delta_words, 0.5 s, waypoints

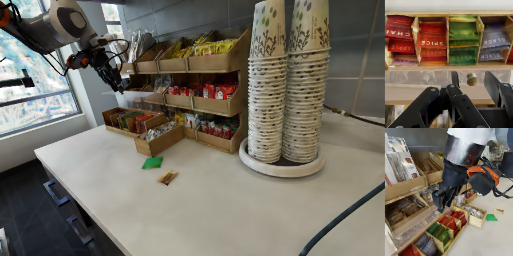R -335 113 810, 21 94 26, -78 0 62, 40. Camera 329, -5 38 92, 99 12 0

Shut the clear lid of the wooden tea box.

R right 2 down 8 away 9 tipaway 1 tipright 1 open 1
